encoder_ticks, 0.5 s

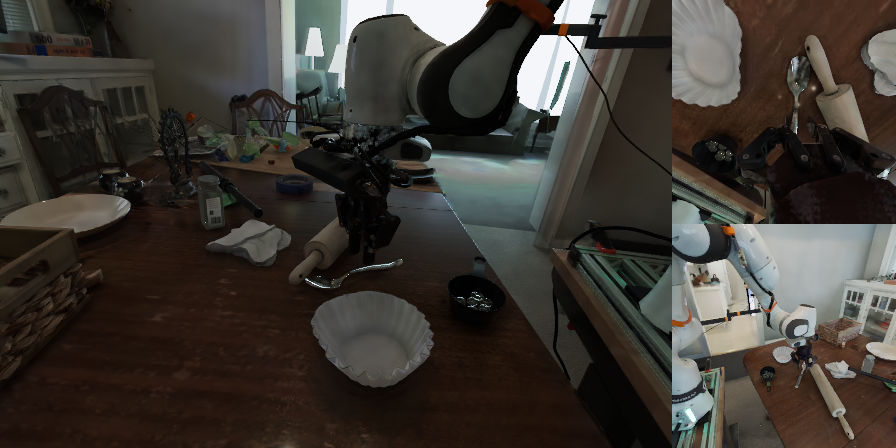R joints -30 19 31 -134 -19 149 147, 516 19 46, 0 1 -100, 74 -67 -1, 38. Camera 452 530 334, 19 -89 -42, -97 -23 5
1703,2265,2398,526,1836,3748,3722,38

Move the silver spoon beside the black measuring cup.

1726,2257,2382,526,1839,3744,3721,38
